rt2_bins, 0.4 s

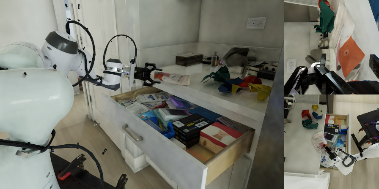R 800 17 25, 32 -94 -13, -4 12 -99, 75. Camera -122 -368 316, 81 45 -38, 48 -88 -3

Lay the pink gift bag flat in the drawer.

0 127 128 128 128 128 128 193
